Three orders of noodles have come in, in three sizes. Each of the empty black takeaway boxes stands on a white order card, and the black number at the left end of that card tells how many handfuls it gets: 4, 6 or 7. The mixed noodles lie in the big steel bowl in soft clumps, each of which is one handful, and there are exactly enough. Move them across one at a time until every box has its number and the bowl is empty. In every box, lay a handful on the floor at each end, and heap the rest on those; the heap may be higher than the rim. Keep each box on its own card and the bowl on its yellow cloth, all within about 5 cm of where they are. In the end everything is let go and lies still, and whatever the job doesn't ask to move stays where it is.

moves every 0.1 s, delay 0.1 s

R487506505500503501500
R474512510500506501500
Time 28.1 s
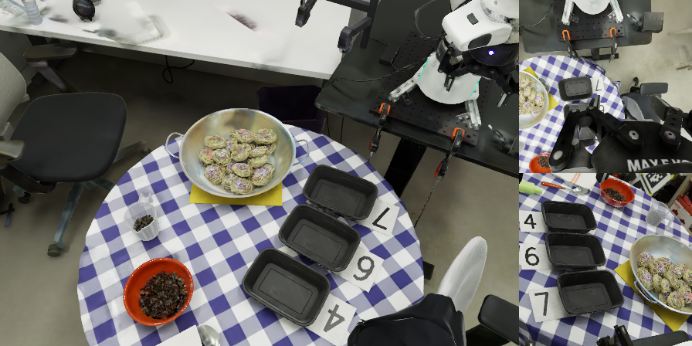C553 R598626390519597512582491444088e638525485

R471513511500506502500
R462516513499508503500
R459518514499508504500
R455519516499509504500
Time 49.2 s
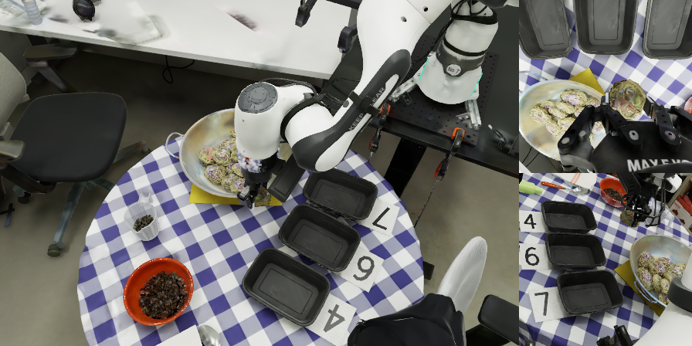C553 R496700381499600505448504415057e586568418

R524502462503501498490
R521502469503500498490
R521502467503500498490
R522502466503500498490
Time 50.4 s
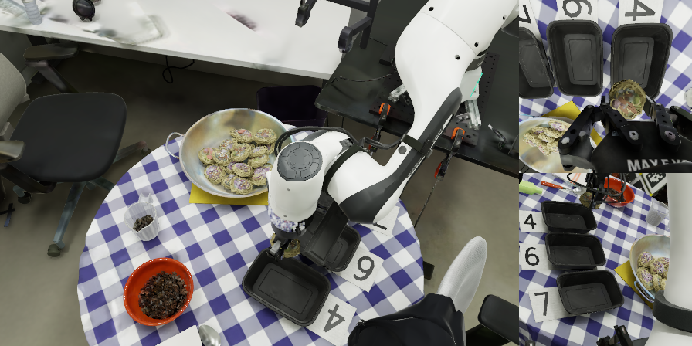C553 R512702349499600508447506416057e593577408

R520519464503500498490
R517517471503500498490
R515525474503500499490
R513531477503500499490
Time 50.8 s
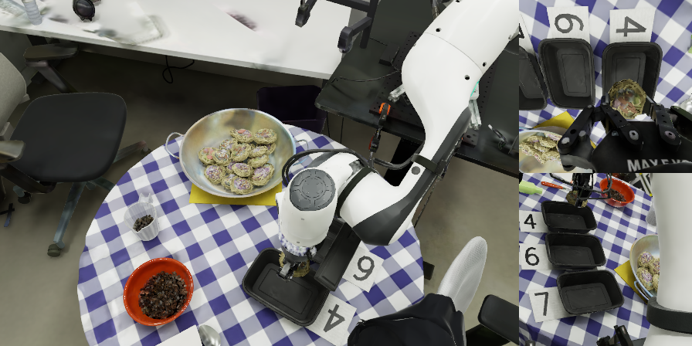C553 R517707339500600509446507416057e594584405

R513538477503500499490
R510532482503500498490
R508535487503500498490
R505535491
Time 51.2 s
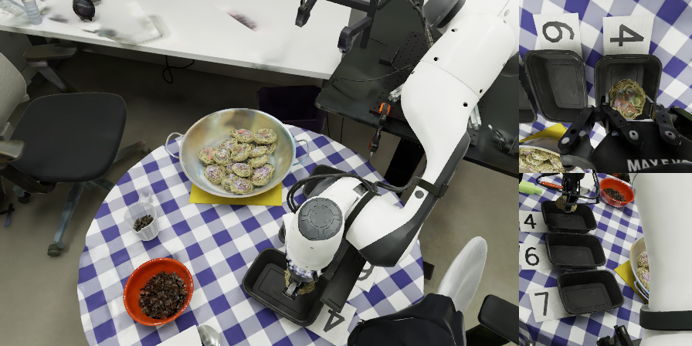C553 R520717334500599510446509416057e593594403

R503535493
R503530494
R502526496
R502520497
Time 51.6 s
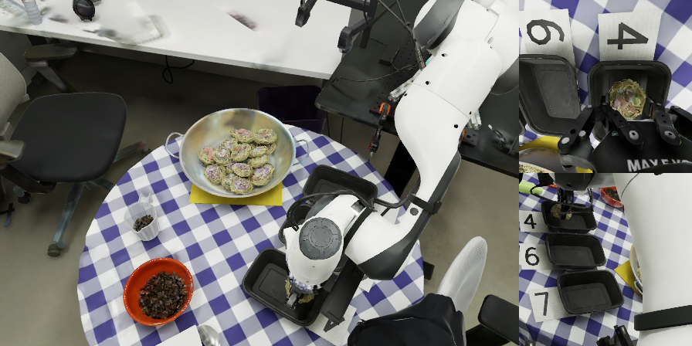C553 R520727333500599511446509416057e592604403

R502516497
R503512497
R503510498
R504509498
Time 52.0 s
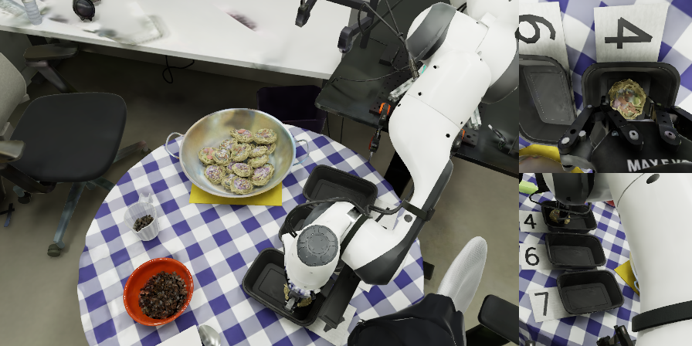C553 R520731333499599511446509416057e591609403

R504509499
R504509499
R504508499
R505505499
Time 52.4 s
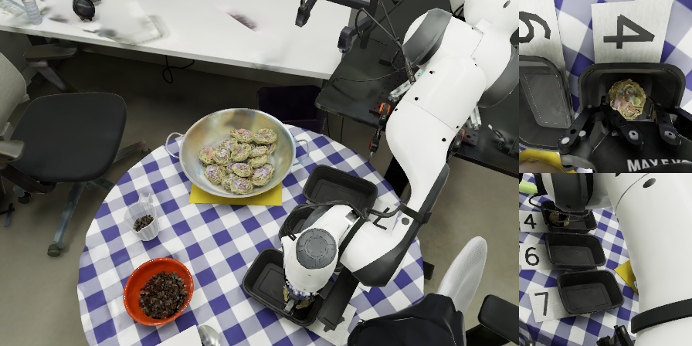C553 R519734333499599511446509416057e591612404

R505502499
R505500499501500498514
R505500500501500498513
R505500500501500498513
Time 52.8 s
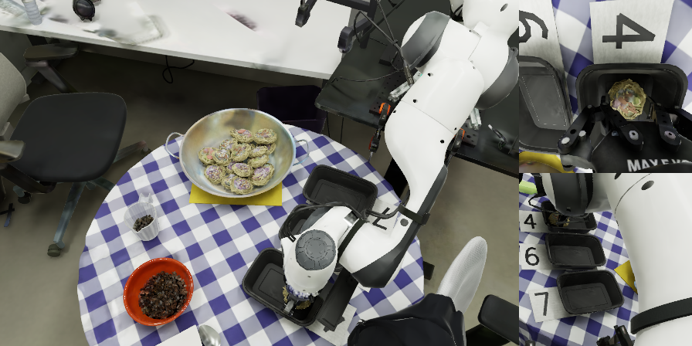C553 R519735333500599511446509416061e590613404

R505500500501500498508
R503500500
hold
hold
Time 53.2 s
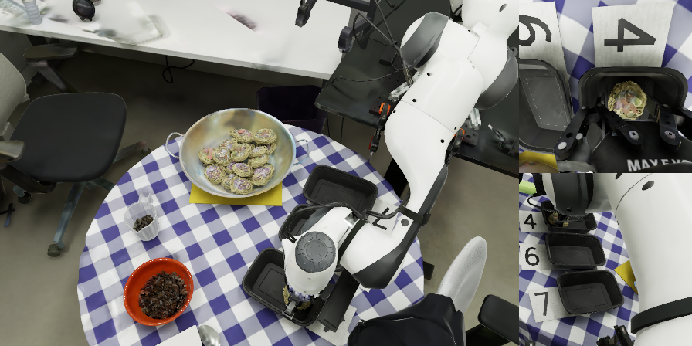C553 R521735333501599512446510417070e590613404

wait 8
R501496501
R501492501
R502485501
R503478501
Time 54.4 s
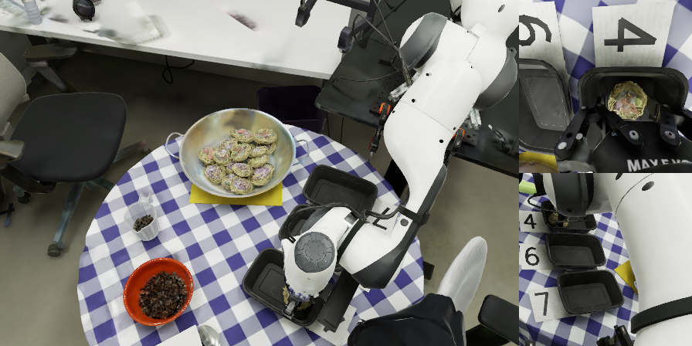C553 R521735333501599512446511417070e590613404

R503463502500499500500
R504451503500498500500
R504436511500493499513
R505426519499488499513
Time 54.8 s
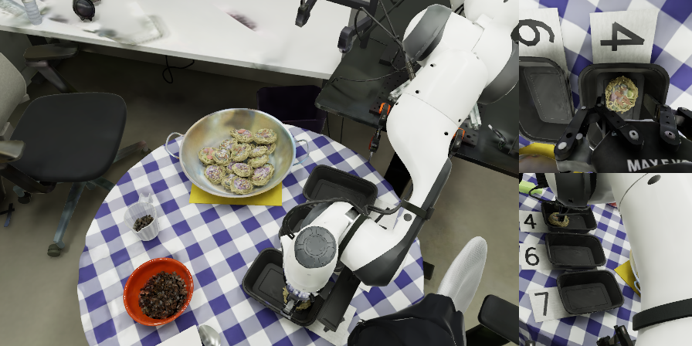C553 R519727331500599510446509416071e590607404

R503428540499484498511
R502435557498482498500
R503455567498483499500
R505472570498485499500
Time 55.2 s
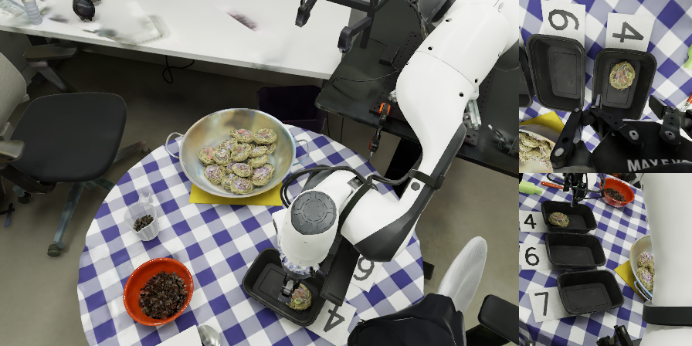C553 R516708336500600509458508409083e592588405

R507484568497486499500
R509490552497490500500
R507493549497490500500
R506494548496489500500
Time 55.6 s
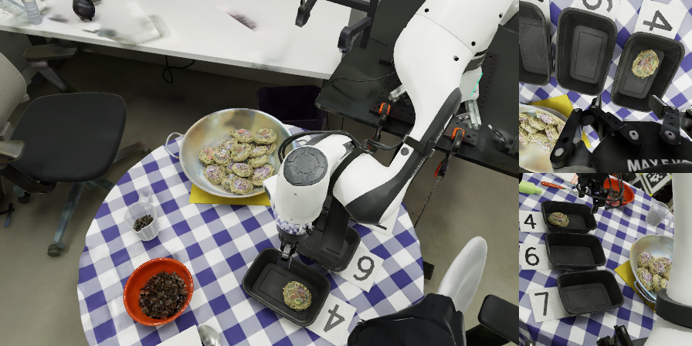C553 R514704354500600508470508405083e592574411

R504494552496488500500
R504494543496491500500
R504493544496491500500
R504493546496490500500
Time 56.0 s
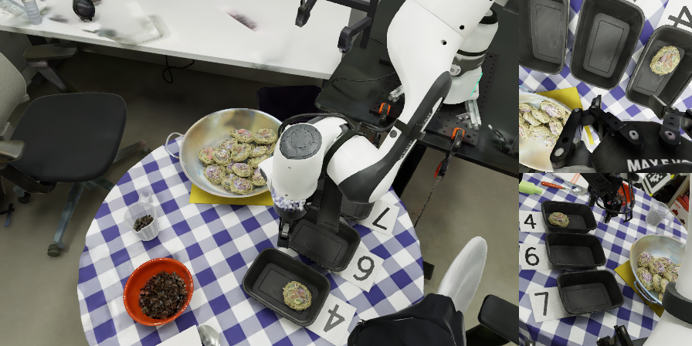C553 R513704364500600507478506403083e591568414

R503493551496488500500
R504493542496491500500
R503493543496490501500
R503493545495489501500
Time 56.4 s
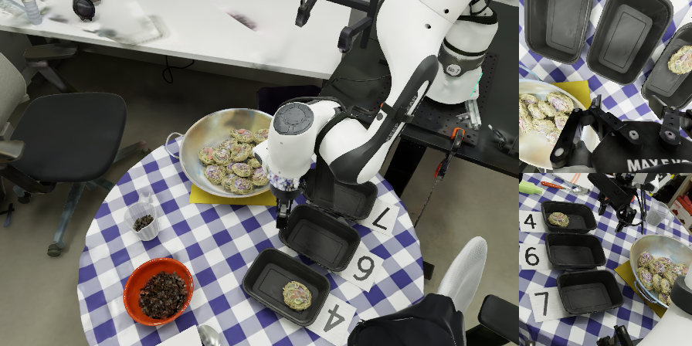C553 R511705377500600505487505401083e588564420

R503494550495488501500
R504493542496491501500
R503493543496491501500
R503492544496490501500
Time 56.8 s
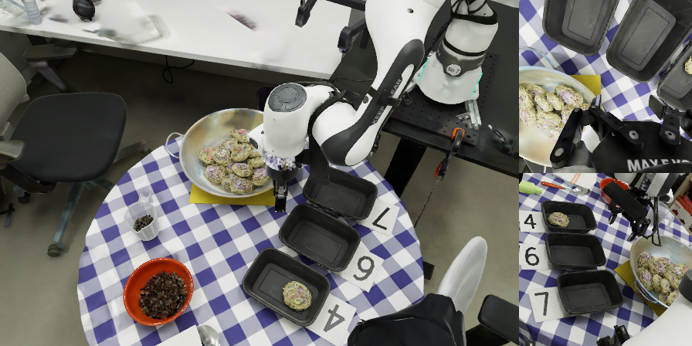C553 R509705387500600503496503400083e585560425

R503493549496489501500
R504493541496491501500
R503493543496491501500
R503493544496490502500
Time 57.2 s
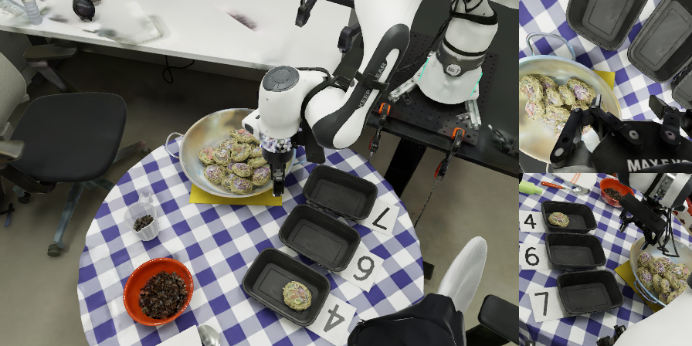C553 R507705400501600500505500400083e582557432

R502494549496489502500
R504494540497491502500
R504494542497491502500
R504494543496490502500
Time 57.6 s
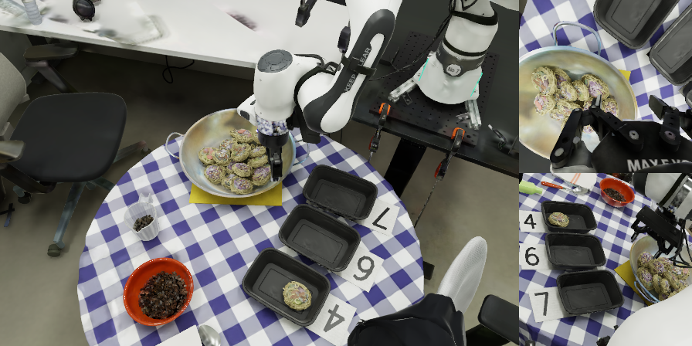C553 R505705412501600498514498401083e579556438

R503494548496489502500
R504494540497492502500
R503494542497492502500
R503494543497490502500
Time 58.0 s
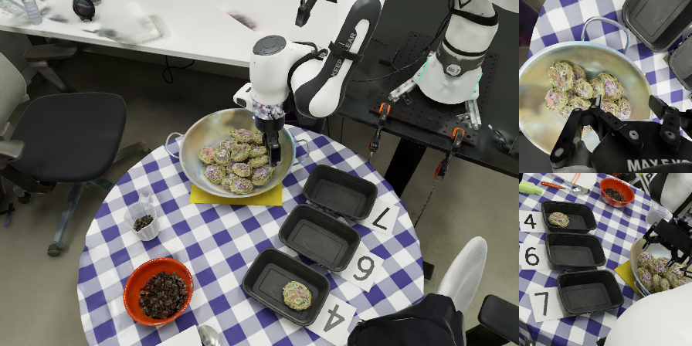C553 R503706423502600496523496403083e576554445

R503494547496489502500
R504494539497491502500
R504494541497491502500
R504495542497491502500
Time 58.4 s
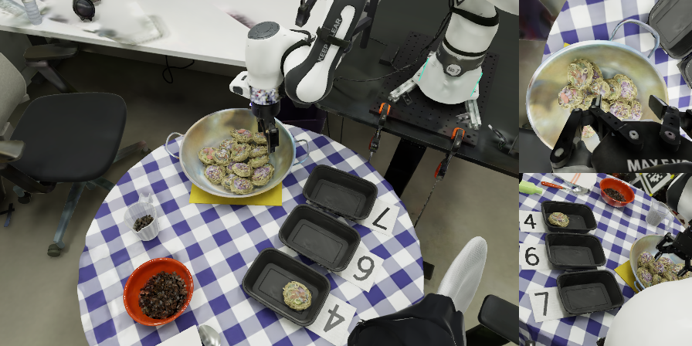C553 R501706435503600494531493405083e573554452

R504495544497490502500
R505495538498492502500
R506495535498492502500
R507495529498493502500
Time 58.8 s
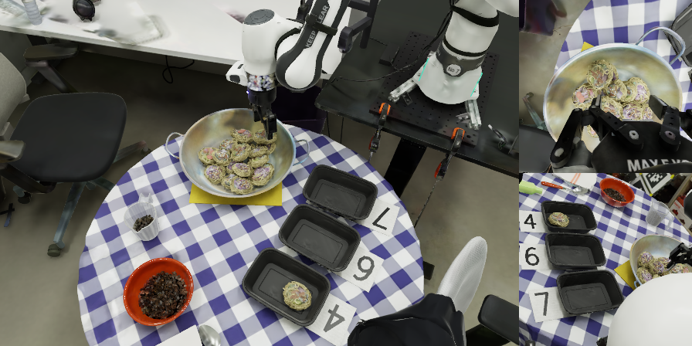C553 R499706446503600492539491408083e572553459

R508495525498493502500
R508494523499494502500
R509494520499495501500
R509494517499496501500
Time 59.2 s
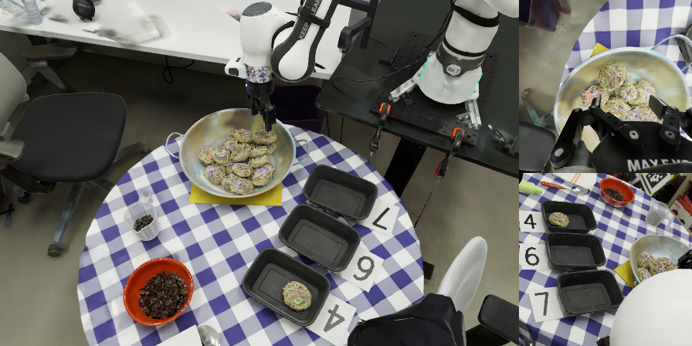C553 R498706451503600491543490410083e571554462

R510494515499496501500
R510495514499496501500
R510495515499496501500
R510495515499496501500
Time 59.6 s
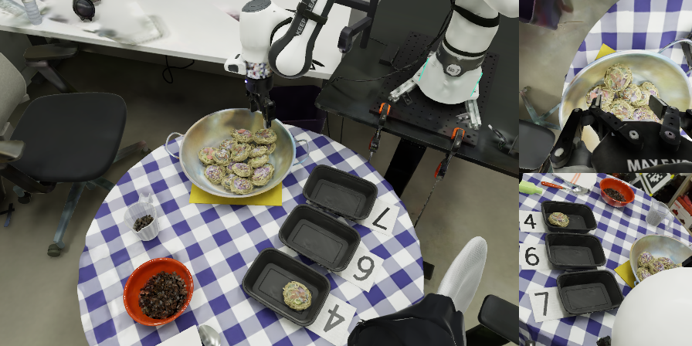C553 R497706455503599490546490412083e570554464

R510495512500497500500
R510494509
R511494506
R511494505
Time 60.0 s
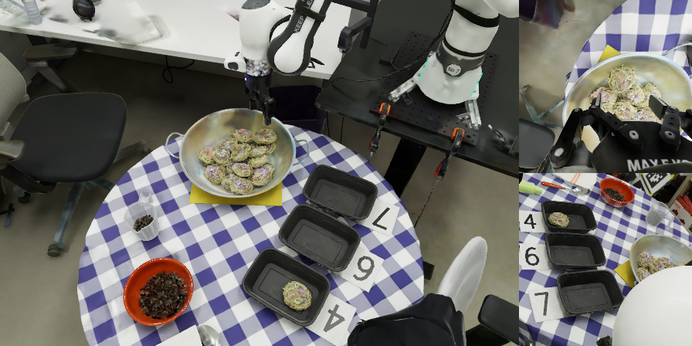C553 R497706457503599490547490412083e570553466

R511494505
R511494505
R511495505
R509496504
R506497504
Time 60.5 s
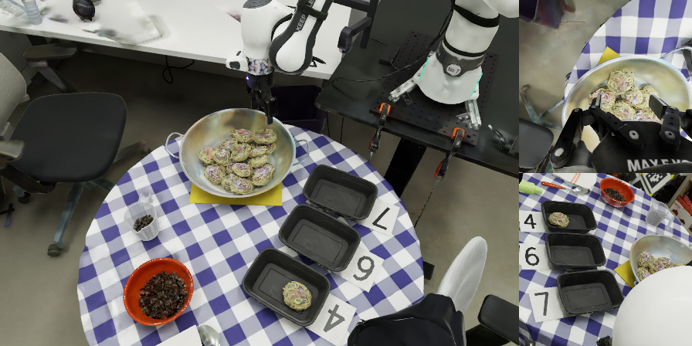C553 R499705457504599490548490413083e571552466

R502498503
hold
R498501501
R498502500
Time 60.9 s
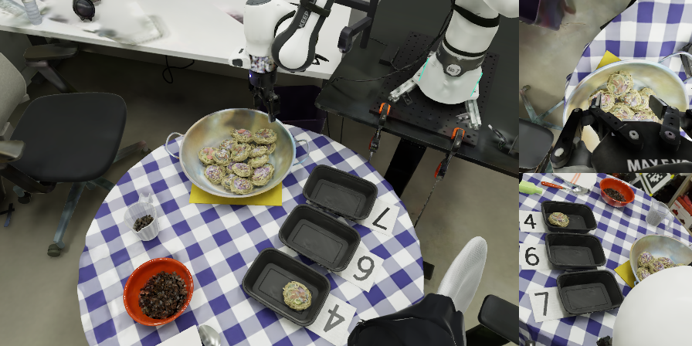C553 R500704458504599490549490413083e572551466

R498502499
R498502499
R498502499
R498502499
R498502499
R498502499
R498502499
R498502499
R498502499
R498502499
R498502499
R498502499
R498501499
R498501499
R498501499
hold
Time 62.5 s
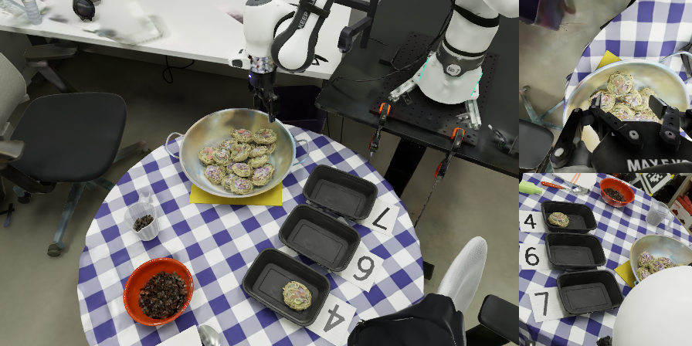C553 R500705458504599490548490413083e572551466

hold
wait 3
R501514499
R501529497
R501529497
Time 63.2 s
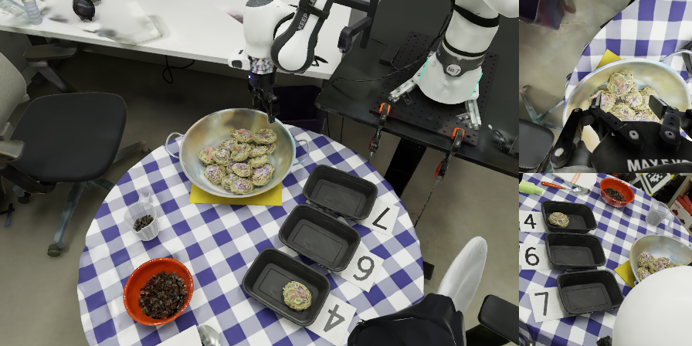C553 R500707458503600491548490413083e570553466

R500536495
R499538493
R498536493
R498534493
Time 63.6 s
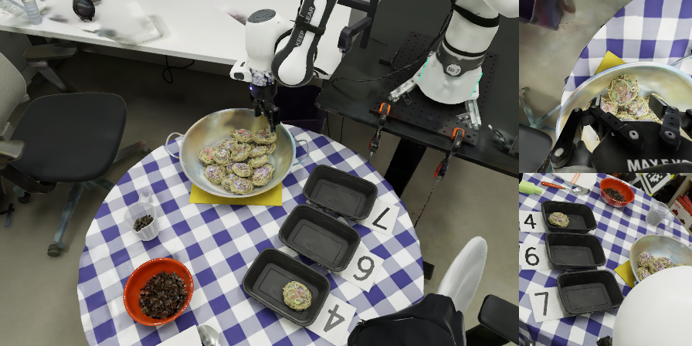C553 R501716458503600491548491413083e566559465

R497529494
R497524495
R497518495
R497514496
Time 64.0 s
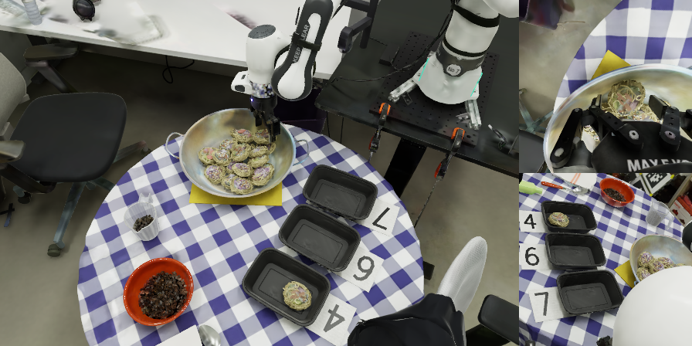C553 R501726457504600492548491413083e562566464

R497509496
R497506496
R498503497
R498501497
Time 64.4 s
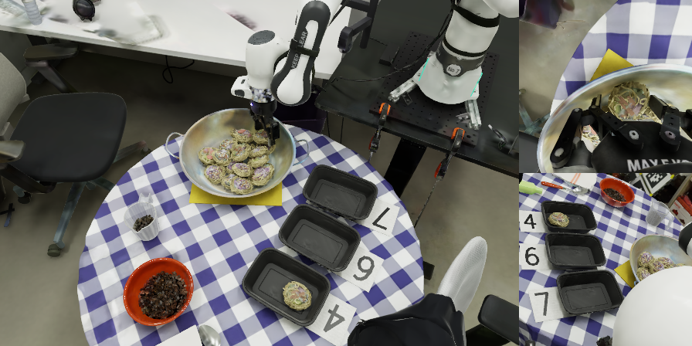C553 R501728456503600492548491413083e561568464

R499500497
R499499497
R499499497498500501460
R500499498498500501460
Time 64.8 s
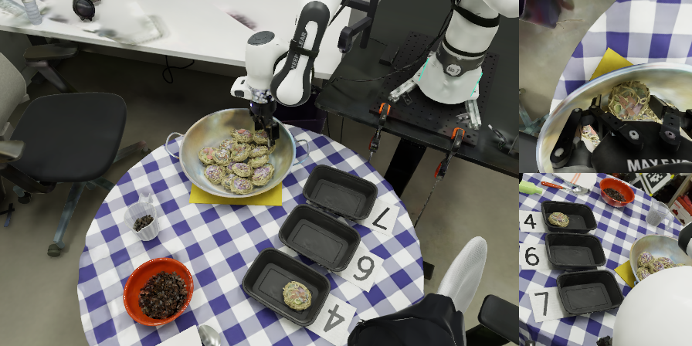C553 R500728456503600492548491413082e560568464

R500500499498500501460
R501500500499500500460
R502500501500500500460
R502500501500500500460
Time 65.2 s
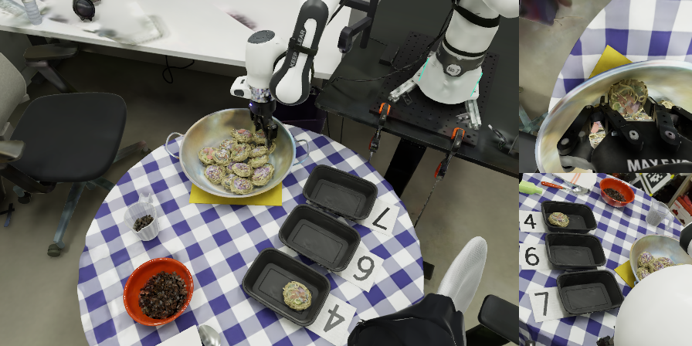C553 R500728455502599490548490413058e560568466

R502500501500500500460
R502500501500500500460
R502500501501500500460
R502500501
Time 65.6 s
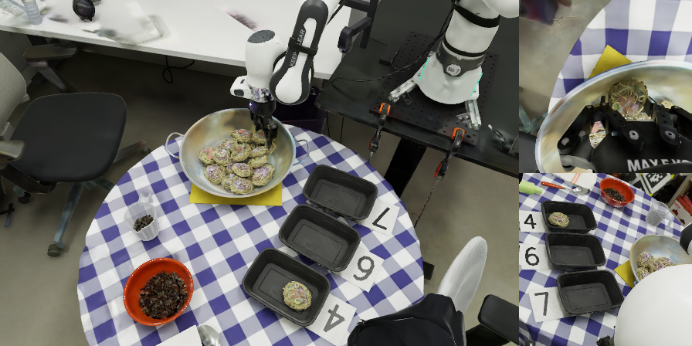C553 R500728455502599489548490413057e560568466

R502500501
R502500501
R502500501
R502496501
R502491502
R502476503501502499490
R501461504501503499490
R501449504501510499490
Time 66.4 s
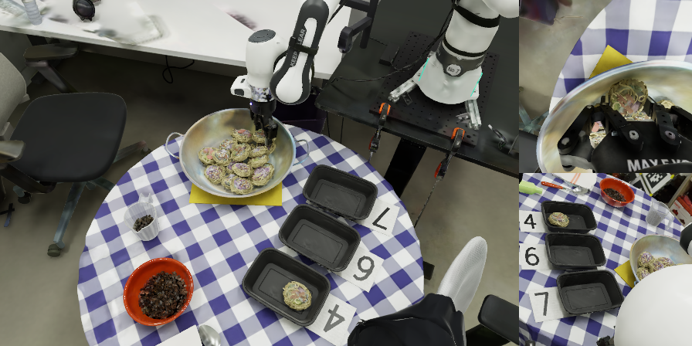C553 R499726456501600490548491413057e562566466

R503441502501518498490
R506438499502523497490
R508439497502525496490
R510440495502526496490
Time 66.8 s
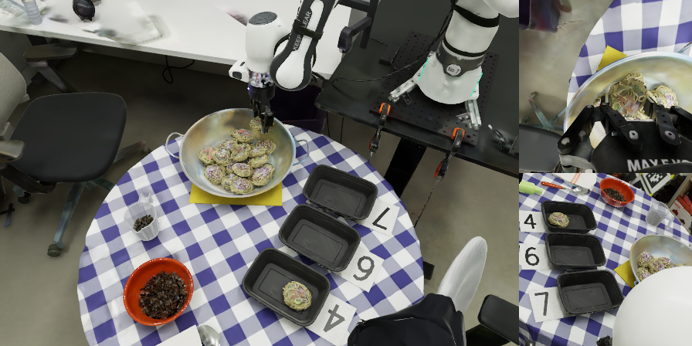C553 R498714458499600492534493406057e567559464

R510442494501526496490
R510456495500519496490
R510470496499512497490
R510483498499507497490
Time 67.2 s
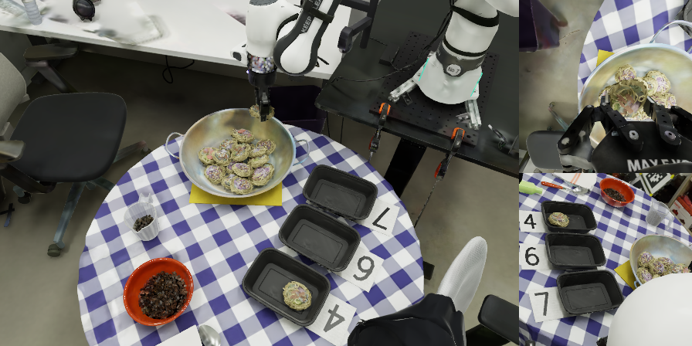C553 R498700457497600494513495401057e574550460

R509490499499504497490
R507492498499503497490
R505491497499503497490
R503491496499502497490
